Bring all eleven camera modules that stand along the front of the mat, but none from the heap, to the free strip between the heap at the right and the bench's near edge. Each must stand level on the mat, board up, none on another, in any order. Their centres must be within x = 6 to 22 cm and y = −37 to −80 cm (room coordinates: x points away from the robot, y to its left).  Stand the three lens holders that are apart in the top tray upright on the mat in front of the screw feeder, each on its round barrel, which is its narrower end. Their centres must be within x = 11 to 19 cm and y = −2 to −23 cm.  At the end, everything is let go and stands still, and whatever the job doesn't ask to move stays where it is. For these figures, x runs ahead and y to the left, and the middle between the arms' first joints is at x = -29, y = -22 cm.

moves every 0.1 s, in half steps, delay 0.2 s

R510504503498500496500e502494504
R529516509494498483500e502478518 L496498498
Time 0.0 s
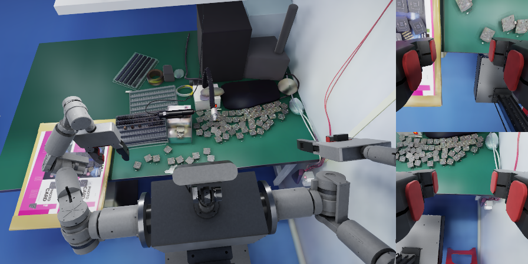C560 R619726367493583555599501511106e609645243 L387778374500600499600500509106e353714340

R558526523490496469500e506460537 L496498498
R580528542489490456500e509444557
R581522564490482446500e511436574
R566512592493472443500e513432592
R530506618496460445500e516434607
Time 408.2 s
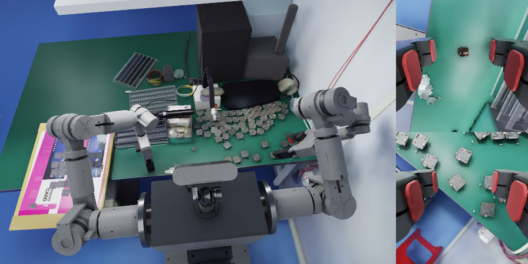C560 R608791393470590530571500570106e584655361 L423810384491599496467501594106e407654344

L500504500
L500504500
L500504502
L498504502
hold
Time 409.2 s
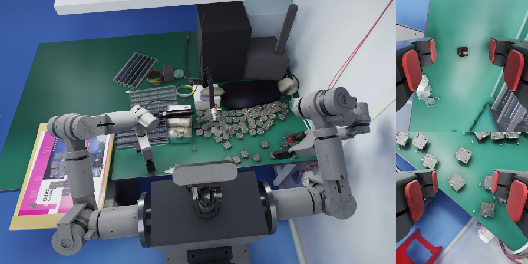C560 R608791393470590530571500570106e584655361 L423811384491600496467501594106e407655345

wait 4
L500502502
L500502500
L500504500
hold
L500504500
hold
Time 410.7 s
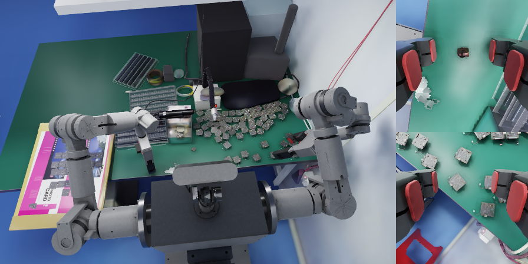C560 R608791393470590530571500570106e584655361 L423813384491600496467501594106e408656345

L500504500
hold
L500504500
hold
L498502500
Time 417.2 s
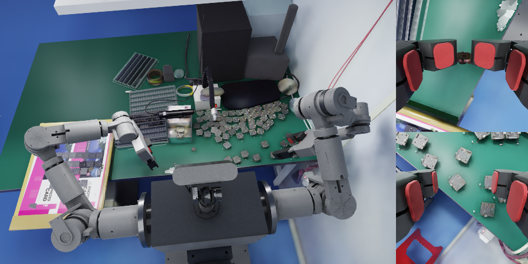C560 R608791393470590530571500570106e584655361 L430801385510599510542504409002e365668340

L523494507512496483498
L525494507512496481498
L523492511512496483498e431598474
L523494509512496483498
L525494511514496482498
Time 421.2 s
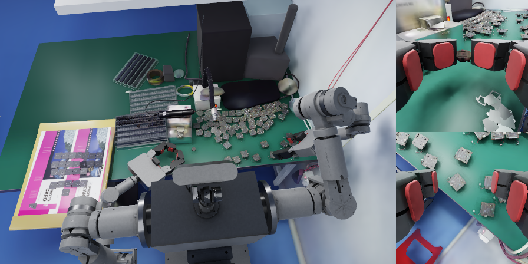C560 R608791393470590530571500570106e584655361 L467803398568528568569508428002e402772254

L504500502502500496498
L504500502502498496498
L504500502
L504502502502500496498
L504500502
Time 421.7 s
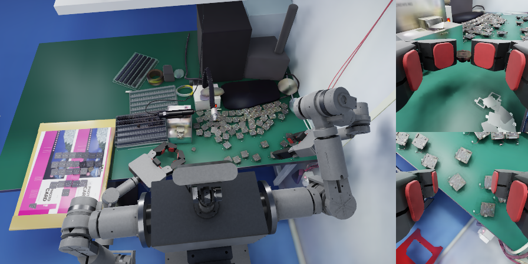C560 R608791393470590530571500570106e584655361 L468803398568525569570508429002e401772253

L504500502502498496498
L504500502
L504500502502500496498e486500500
Le482500500
hold
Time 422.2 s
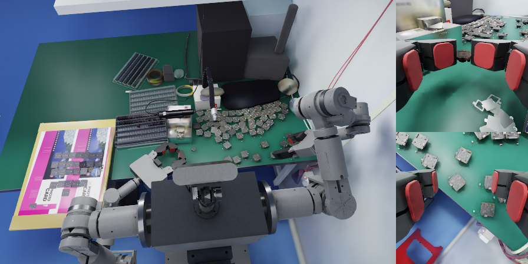C560 R608791393470590530571500570106e584655361 L469803399568521570570507429002e402772253

hold
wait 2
L498506500
L498514500502500496498
L500516500504500496498
L500512500504500496498
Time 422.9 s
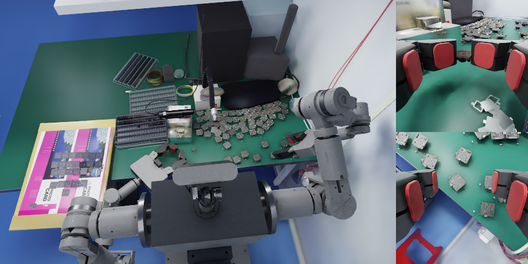C560 R608791393470590530571500570106e584655361 L469806399569519570570506429002e400772253

L500508500
L500504500502500496498
L500510498
L500508500502500496498
L500508500
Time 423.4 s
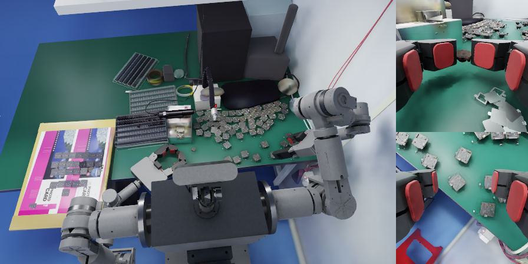C560 R608791393470590530571500570106e584655361 L468809399569516571571507430002e400772254

L500506498e490500501
L500506498502500498498e488500501
L500506500
L500504502
L500504500502500498498
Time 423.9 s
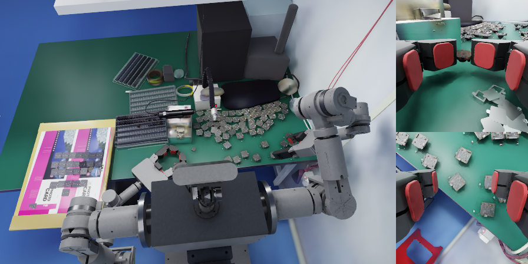C560 R608791393470590530571500570106e584655361 L469811398569514571571506429002e400773255

hold
L500502498
L502504498
L500504500
L500504500
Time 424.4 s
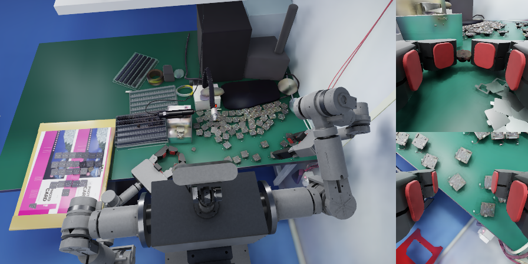C560 R608791393470590530571500570106e584655361 L468812398569513571571507430002e400773256

L500504500
L500504500e490500501
L500504500e490500499
L500506500
L500506500
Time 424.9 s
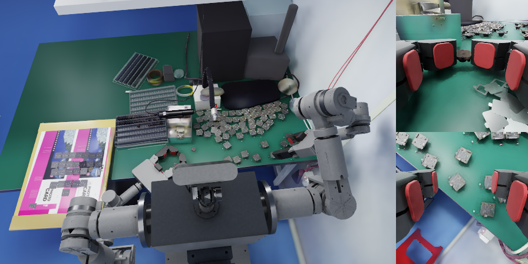C560 R608791393470590530571500570106e584655361 L469812398570512571570507429002e400773256

hold
hold
hold
hold
hold
hold
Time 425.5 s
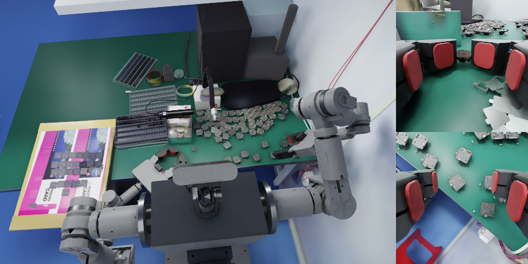C560 R608791393470590530571500570106e584655361 L469813398569513571571507430002e399773256

L500502500
L500502500
L500504500
hold
L500504500
L500504500
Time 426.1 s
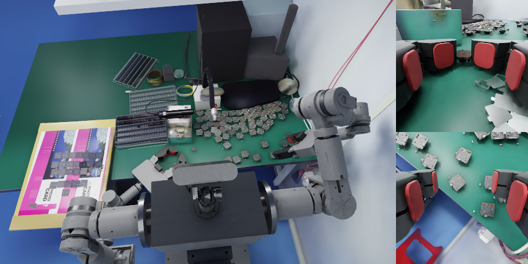C560 R608791393470590530571500570106e584655361 L469814398569513571571507430002e399773257

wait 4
L500498500
L500496500
L500496500
L500494500
L498496498498500500540
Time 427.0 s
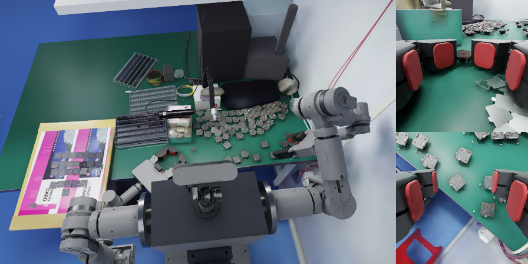C560 R608791393470590530571500570106e584655361 L469813399569512571571507430002e399773257

L496498498498500500540
L496498498500500500540
L496496498500500500521
L496490498500500500513
L496484496
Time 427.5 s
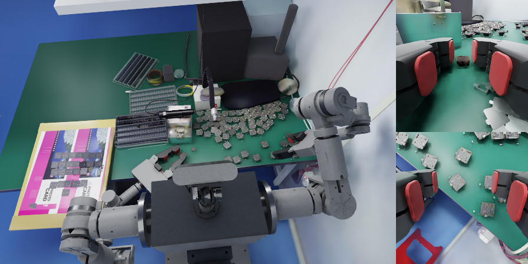C560 R608791393470590530571500570106e584655361 L468812398569512571571507430067e399773256

L496468496
L496454498500500500509
L495450487500500500540
L495450477500500500539e470482464
L498474484500500500511e475488477
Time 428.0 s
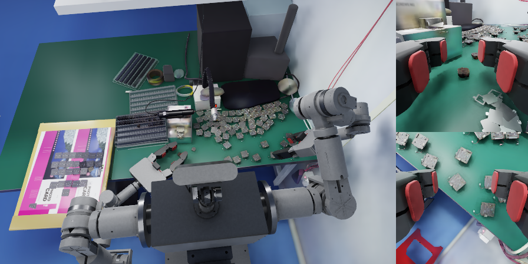C560 R608791393470590530571500570106e584655361 L467802397570512571571507430096e396771252

L498496496
hold
hold
hold
hold
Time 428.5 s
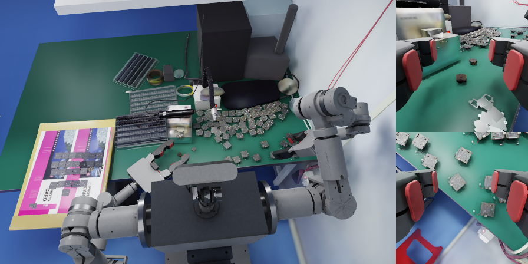C560 R608791393470590530571500570106e584655361 L467799395570512571570507429106e389767247

L481476494502496500500e476488481
L451420472508492499500e424458447
L451380450509494495500e387430432
L476402449503498494500e407436451
L495460473e460468479
L501494494
hold
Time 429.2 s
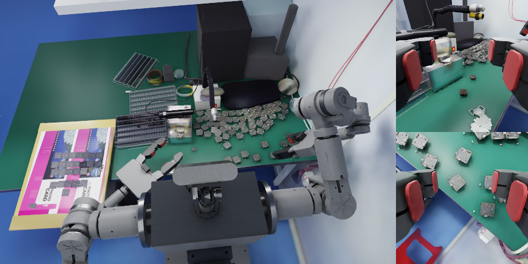C560 R608791393470590530571500570106e584655361 L459778386567507574573508433106e375758238

hold
hold
L493504505e498500502
L475516521498494502500e487498507
L451526541495486505500e475494511
L429528558495478507500e466492514
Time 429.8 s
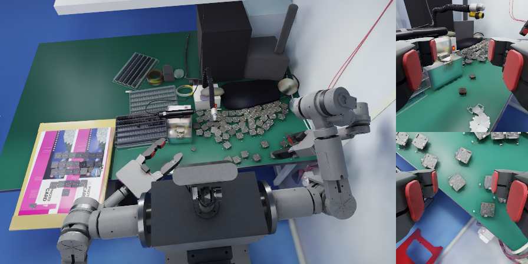C560 R608791393470590530571500570106e584655361 L456781389565509576575508435106e371757239

L411524568497474510500e461490520
L397510572501472510500e457488523
L391494570505472507500e455486525
L392476564507474505500e457484525
L403462553510476501500e461482522
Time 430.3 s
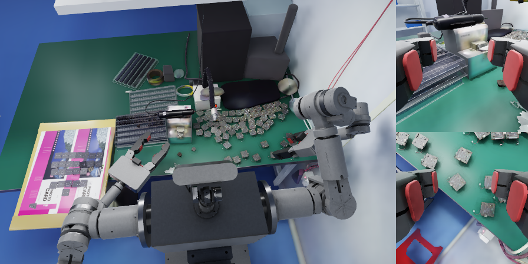C560 R608791393470590530571500570106e584655361 L433783405546512588587514453106e364755242

L419458541510480499500e468484516
L432450532510482497500e459476519
L445454526510486497500e455472521
L460466517507490495500e455472521
L487486507e453468521
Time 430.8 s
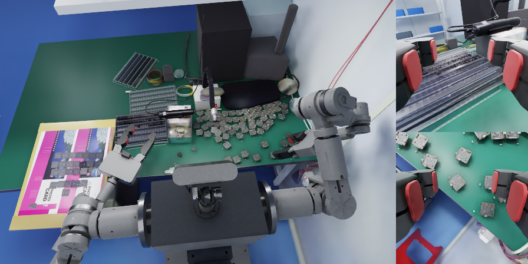C560 R608791393470590530571500570106e584655361 L416777414532507594592520467106e360754245

L502496500e451468520
Le451468520
Le451468520
L502502500e498500502
L504510500498502502500e496498504
L506520501495502505500e491496507
L504526502493502507500e489496509
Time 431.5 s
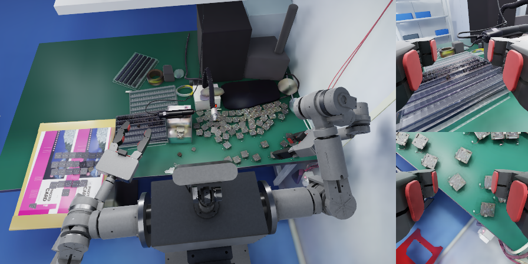C560 R608791393470590530571500570106e584655361 L414776415531507595593517468106e360754246

L497524506495500507500e487496511
L487516511497498510500e489496511
L478504514499496508500e484494512
L472492517501494506500e484492512
L469478521504494504500e480490516
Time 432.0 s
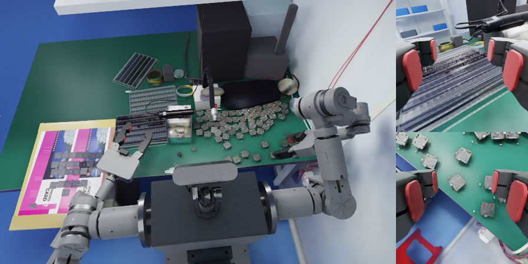C560 R608791393470590530571500570106e584655361 L413780416530512595592523468106e357753248

L469470521506494503500e474486517
L474460517510494503500e474484517
L474452517511494505500e478486514
L482454514510496503500e487492509
L493482505e496498504
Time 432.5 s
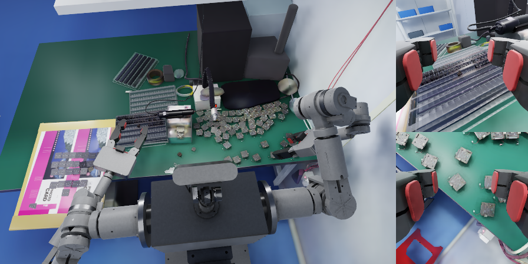C560 R608791393470590530571500570106e584655361 L406774421525508597593525474106e355752250

hold
hold
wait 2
L498514504498498498500e508506501
L493544511495492493500e513516512
L488572517491486487500e515522524
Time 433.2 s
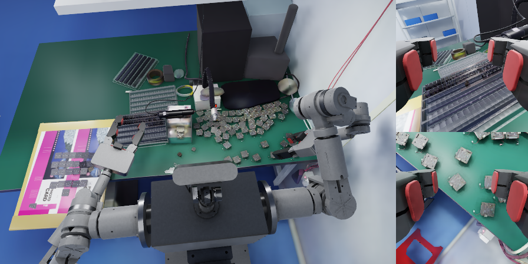C560 R608791393470590530571500570106e584655361 L404771422523507597593527476106e354753253

L492582519492482483500e520528535
L498572520496482483500e525532541
L512546518504484484500e525532543
L525520513508488485500e525528541
L525496509512492487500e520520533
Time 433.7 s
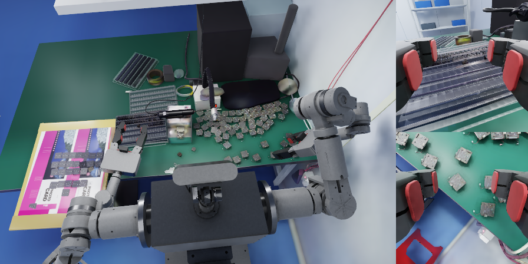C560 R608791393470590530571500570106e584655361 L404791426510509599599511489106e359758259

L520492504509496491500e514512520
L506490503e505504507
hold
hold
hold
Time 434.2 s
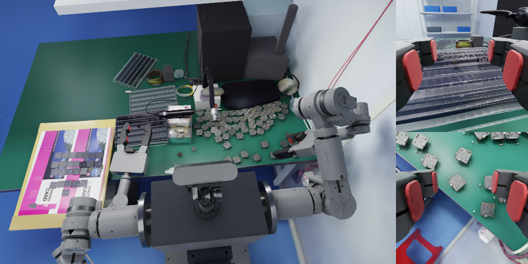C560 R608791393470590530571500570106e584655361 L408790427507503600600505493106e362762265

hold
L498502500
L498502502
L496502502
L496502502
L498502502
L496502502
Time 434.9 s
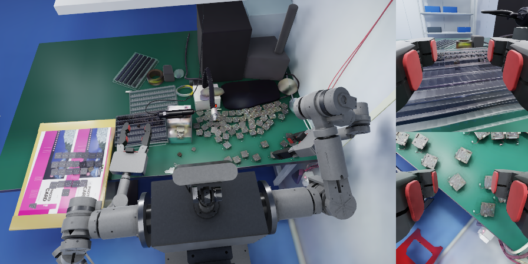C560 R608791393470590530571500570106e584655361 L408790428507503600600505493106e362762265

L496502502
L498502502
L496504502
L496504502
hold
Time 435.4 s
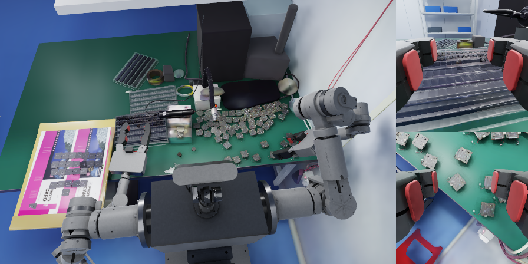C560 R608791393470590530571500570106e584655361 L406791428507503600600504493106e362762266

L500500500
L500504500
L500506500
L500504500
L500504500
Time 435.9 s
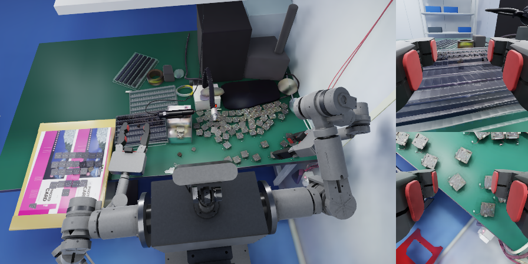C560 R608791393470590530571500570106e584655361 L405791428507503600600505493106e362762266

L500506500
hold
L500502500
L500504500
L500504500
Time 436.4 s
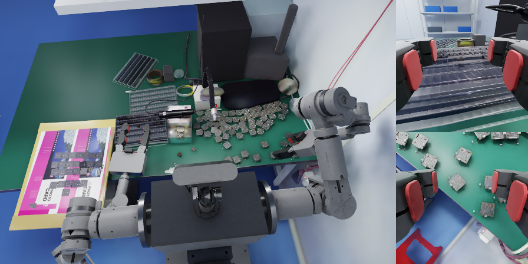C560 R608791393470590530571500570106e584655361 L405792428507503600600505493106e362762266

L500504500
L498504500
hold
L500504500
L500506500
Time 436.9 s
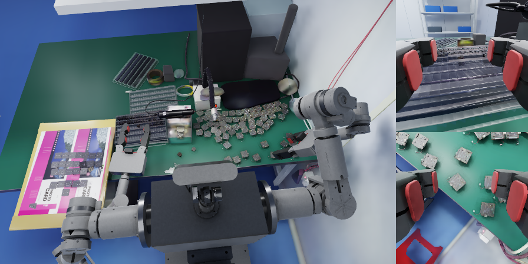C560 R608791393470590530571500570106e584655361 L405794428507503600600505493106e362762266

L500504500
L500504500
L500504500
hold
L500502500
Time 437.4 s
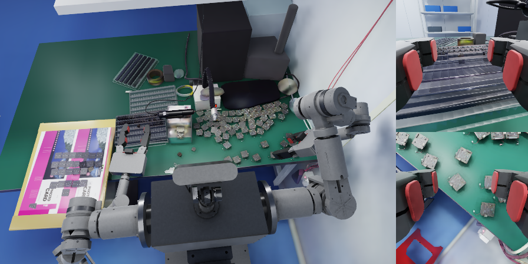C560 R608791393470590530571500570106e584655361 L405795428507503600600505493106e362762267

L500504500
L500504500
L500504500
L500504500
L500506500
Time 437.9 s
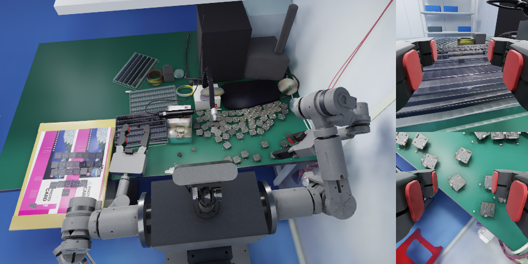C560 R608791393470590530571500570106e584655361 L405795428507502600600505493106e362763267

L500506500
L500500500
L500500500
hold
hold
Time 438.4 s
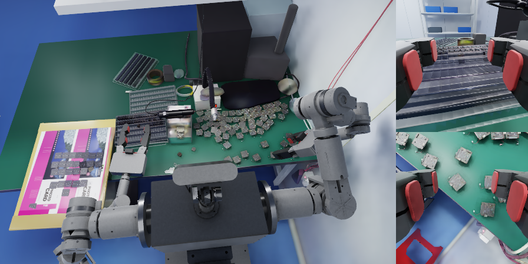C560 R608791393470590530571500570106e584655361 L405795429507502600600505493106e363763267

L504496500500500498460
L510488503500500500460
L505488511500500500479
L500492516500500500488
L498496520500500500517
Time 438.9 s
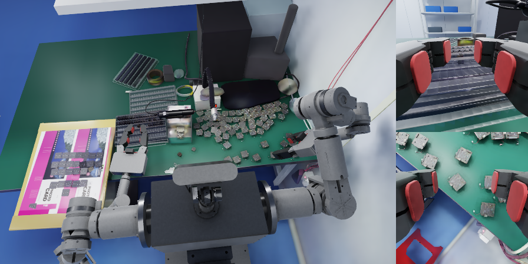C560 R608791393470590530571500570106e584655361 L406794429507502600600505493025e363763268

L497500522
L498506520500500498506
L498510518500500500508
L499512512
L501516506
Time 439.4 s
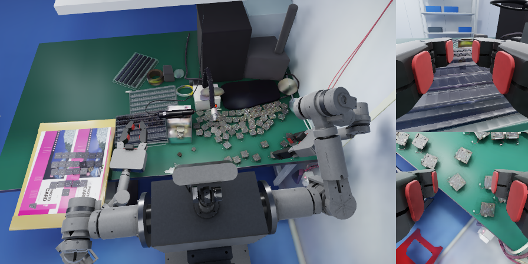C560 R608791393470590530571500570106e584655361 L405795435506503600600504494044e364764271

L502510502500502498507
L502504500
L502502504500500500460
L501502510500500502464
L500502514
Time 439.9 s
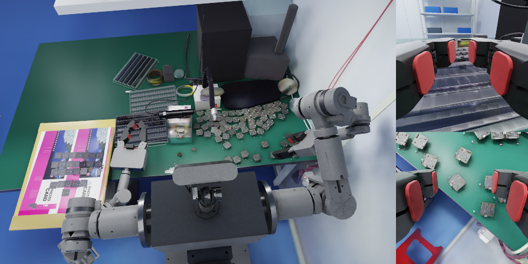C560 R608791393470590530571500570106e584655361 L405795436507501600600505493010e364765273

L500502516
L501500512
L501498506
L500494504
L500490502
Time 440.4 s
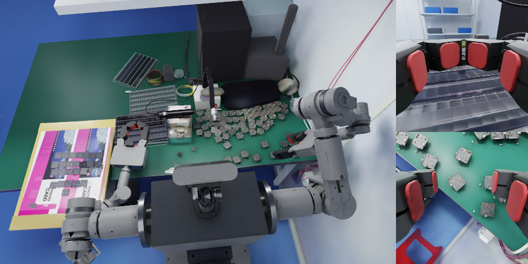C560 R608791393470590530571500570106e584655361 L404795439507502600600505493002e364765275

L500482500
L502474500
L500470500
L500468498
L500468496
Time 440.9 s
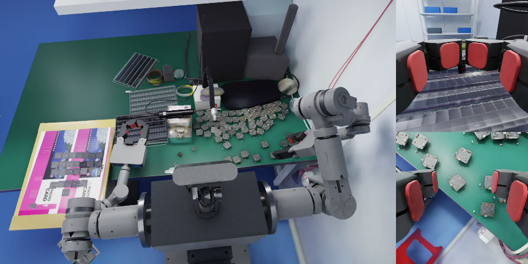C560 R608791393470590530571500570106e584655361 L405790440507502600600505493002e363764274

L501468494
L500482496
hold
hold
hold
